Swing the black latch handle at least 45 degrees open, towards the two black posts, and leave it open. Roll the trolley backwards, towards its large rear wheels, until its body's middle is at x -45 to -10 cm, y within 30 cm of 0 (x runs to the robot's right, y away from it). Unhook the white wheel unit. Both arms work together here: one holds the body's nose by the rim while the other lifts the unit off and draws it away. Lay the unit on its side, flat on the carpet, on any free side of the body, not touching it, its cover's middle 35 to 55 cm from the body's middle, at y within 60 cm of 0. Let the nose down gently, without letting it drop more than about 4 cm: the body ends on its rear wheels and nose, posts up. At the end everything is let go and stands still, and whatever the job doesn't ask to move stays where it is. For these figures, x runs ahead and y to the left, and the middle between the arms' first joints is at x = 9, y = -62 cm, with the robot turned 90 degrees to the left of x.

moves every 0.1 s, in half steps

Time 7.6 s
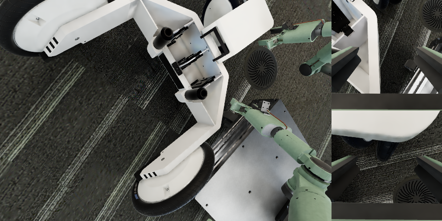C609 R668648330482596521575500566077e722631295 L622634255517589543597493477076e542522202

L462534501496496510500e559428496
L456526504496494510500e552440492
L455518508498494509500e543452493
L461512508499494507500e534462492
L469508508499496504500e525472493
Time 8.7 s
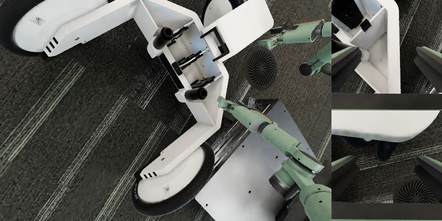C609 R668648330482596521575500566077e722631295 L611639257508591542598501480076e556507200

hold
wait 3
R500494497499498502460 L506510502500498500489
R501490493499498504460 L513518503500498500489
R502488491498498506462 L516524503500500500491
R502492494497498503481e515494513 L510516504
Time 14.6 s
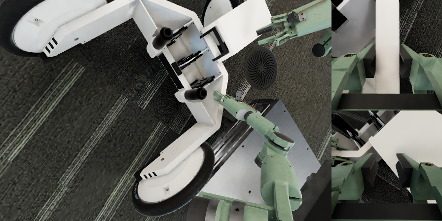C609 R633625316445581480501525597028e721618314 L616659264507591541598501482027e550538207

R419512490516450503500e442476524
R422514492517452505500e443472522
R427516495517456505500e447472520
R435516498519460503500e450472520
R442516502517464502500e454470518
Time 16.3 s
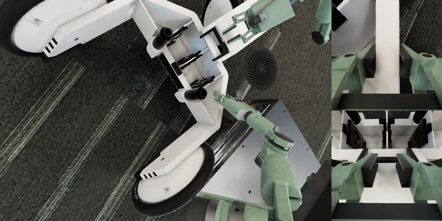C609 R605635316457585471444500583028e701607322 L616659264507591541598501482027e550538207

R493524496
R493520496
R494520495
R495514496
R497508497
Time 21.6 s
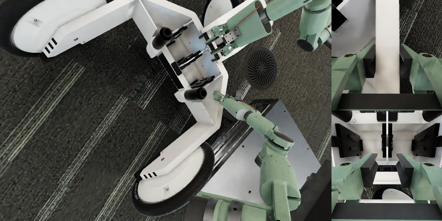C609 R591638306482598488443500582029e669599309 L616659264507591541598501482027e549539207

R504476498
R504472498
R503470500503498503500
R501482498e491502489
R503484497505500507500e501516487 L494500498e486514498
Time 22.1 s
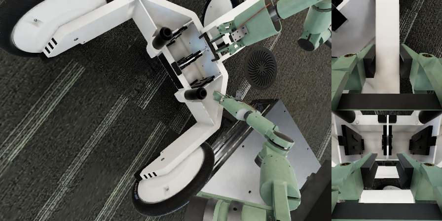C609 R592632306481598490443497582029e669599309 L616659264507591541598500482027e549539207

R505478494507500514500 L491500495e481514497
R508474497510498516500 L491500495
R511486496514498518500 L484500491
R512496495515498519500 L477500487
R512498495515498519500e533542484 L475500489
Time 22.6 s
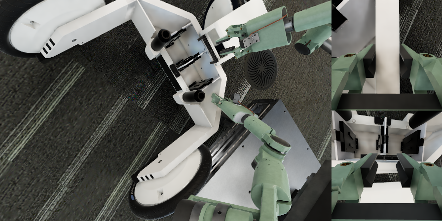C609 R595628304466594501443479580029e675606308 L613659261508591541598500481028e544540206

R512498495517498520500e536544484 L472500489500496500490
R512498492517498520500 L471500490
R514500493514498518500 L474500493
R514498496515496519500 L474500490500496500490
R514496496518496522500 L471500490
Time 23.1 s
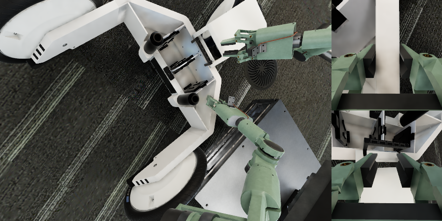C609 R598627303448585513447457573029e687616305 L606659258507591541598500482027e538540204

R511498496515496519500 L474500493
R511500496517496517500 L475500492500496500490
R513500498518496519500 L473500492
R513500498515496519500 L474500493
R511500499515496519500 L475500492500496500490
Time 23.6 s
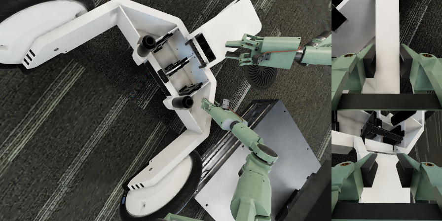C609 R600626302434571523455437563029e703624303 L601659256507591541599500484028e533540202

R510500498518494519500 L471500490
R511500496517494517500 L475500492
R511502499517496517500 L475500492500496500490
R511502499518494519500 L471500490
R510504498515494516500 L474500490
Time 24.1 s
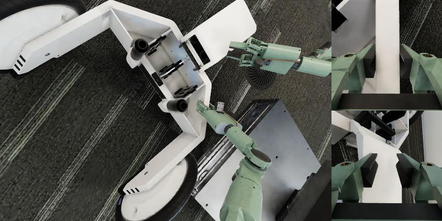C609 R603626302422554530463420548029e724632294 L595659253506591541599500485028e527541199

R511510494512496516500e555578287 L475500489500496500490e472512486
R514512491515496519500e578546339 L474500487e471512485
R515516492511498518500 L477500487
R514512493515494516513 L477500487
R512510492517494515513 L478500486
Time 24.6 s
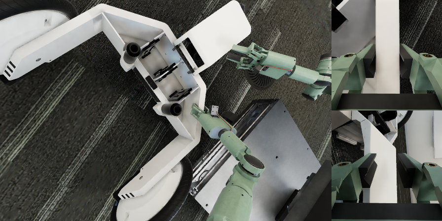C609 R606628300412536532475409534035e744640266 L589659250506591541599500486027e521542195

R514514491515496513510 L479500487
R511508494511496509500 L484500491
R510512495509496508500 L484500491
R507512495511496509500e544488480 L485500490
R508516494511496509500e540490479 L487500491
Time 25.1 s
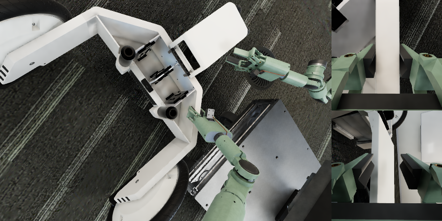C609 R608630298408524532483404523041e758637263 L585659247505591541599500487027e517542193

R507512495508496509500 L485500492e482514487
R504512495509496508500 L487500494e481516486
R504508495509498505500 L490500494
R504508498509498505500 L491500495
R503508500508498507500 L493500496
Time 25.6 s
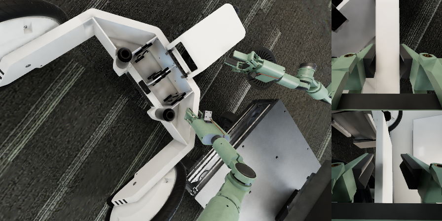C609 R609633297406515531489402515041e764634262 L582658246505591541599500487027e513544190

R500508500508500507500e509498487 L494502498
R501506498508500507500e505500483 L494500498
R501506498506500505500 L495500496
R501506498505500504500 L494500498e491514492
R500506500505500504500 L494500498e489516491
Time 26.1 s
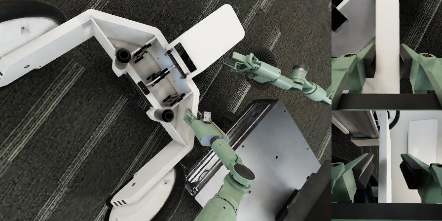C609 R609635297406509531493401509041e766634259 L581658245505591541599500487027e512546189

R500504500505500504500 L497500497
R501504498505500504500 L496500499
L496502499
R500504500504500501500
R500502500506500502500 L498500499
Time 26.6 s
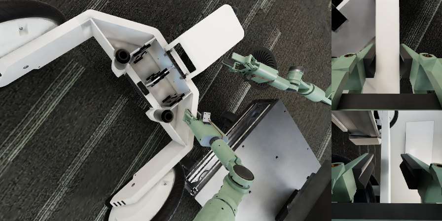C609 R610636297405505532496400505041e767634259 L581658244505591541599500487027e511547189

R500504500505500504500
R500504500505500504500 L497500500e492516493
R500504500505498504500 Le491518492
R500504500505498504500 L497502497
R499504502
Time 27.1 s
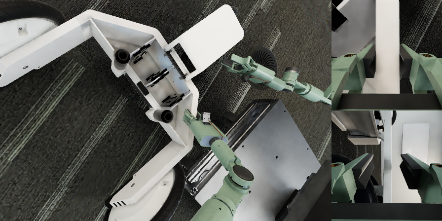C609 R610637297405501531499400501041e767633259 L581658244505591541599500487027e510549188

R499502502503500503500
hold
hold
hold
hold
R491500508 L500498497
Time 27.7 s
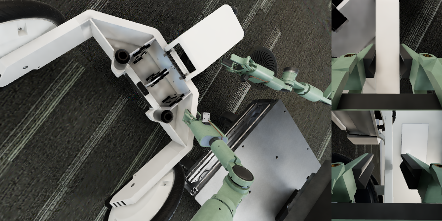C609 R609638297405500531500400500041e767634259 L580658244505591541599500487027e510549188

R483500517 L501498496
R481500518500502500500 L501500496
R481500518
R478500518 Le494518495
R478498518 Le492520493
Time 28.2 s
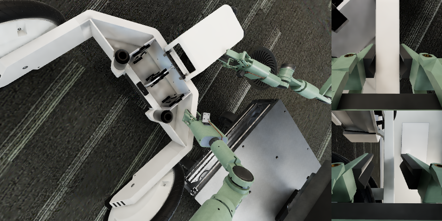C609 R604638302405500532500400500041e762636262 L580658244505591542599501487027e509550187

R480498517
R480500517502500501493
R478500518502500501493
R484498512500500500491
R491498508
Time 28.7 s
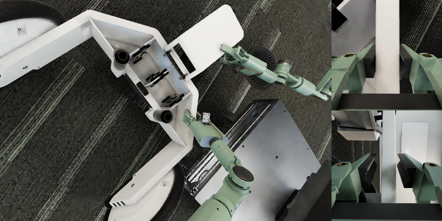C609 R600638306405500532500400500032e757637266 L580658244505591542599501487027e509551187

R496500505500500500468 Le495514496
R499500502500500500469 Le495514496
R500500500500500500481
R500502500500500500485
R500502500500500500485
R500500500500500500485
R503496497503500503490 L500494500501498498490
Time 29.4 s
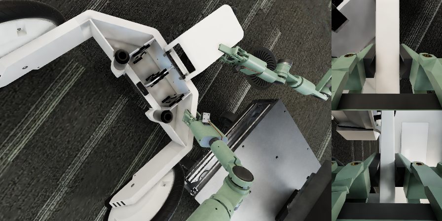C609 R599637306405499532501400499016e757637266 L580658244505591542599501487027e508553186

R505490494506500505490 L500488500
R508488494506500508490 L500486500503498497490
R510488495505500510490 L500484500
R508482497503500508490 L499484502501498496490
R506478500502500507490 L500484503e486508485
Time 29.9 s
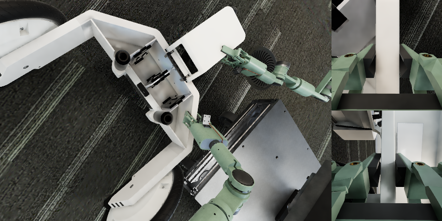C609 R601636305405494532506400497017e758637264 L580657242506591541599499486027e506552185

R504478501 L497490503503498497490e489516488
R503478500 L500496503
R501480498 L499494504
R501478498 L502494504
R498478499 L502496504
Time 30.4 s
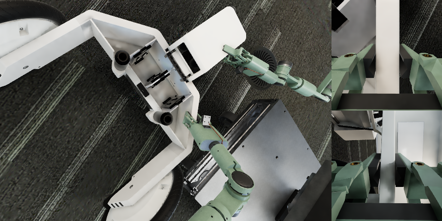C609 R602635305405495532505400500017e759636265 L580656242507591542599499486027e505554183

R498478499506500502490 L500496503e497516495
R501478498505500504490 L500496503e495518493
R501480498506500502490
R500478497506500502490
R500476497506500502490
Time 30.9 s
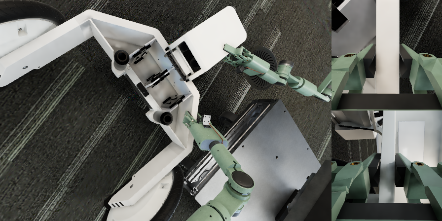C609 R603635305406496532505400501017e759636265 L580656243507590542599499487027e505556182

R498476499506500502490
R497478497506500502490 Le495518493
R500478497506500502490 Le495520493
R500476497506500502490
R500476497506500502490
